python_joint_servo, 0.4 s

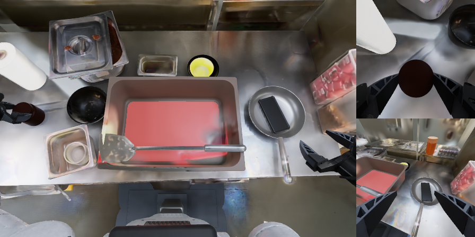R joints 12 57 -6 -128 55 32 47, 258 -428 293, 77 27 -58, 34 -94 1, 90. L joints 53 -26 -65 -38 -5 17 -73, 423 607 90, 36 -21 -91, -50 -86 0, 75. Camera 136 -13 857, 32 -2 -95, 0 -100 2
right.servo_j([0.211, 0.994, -0.104, -2.231, 0.963, 0.565, 0.826])
right.gripper.move(0.090)
left.servo_j([0.920, -0.453, -1.140, -0.668, -0.086, 0.305, -1.276])
left.gripper.move(0.075)

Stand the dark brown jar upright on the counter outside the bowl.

right.gripper.move(0.089)
left.servo_j([0.922, -0.457, -1.141, -0.666, -0.088, 0.305, -1.271])
left.gripper.move(0.035)
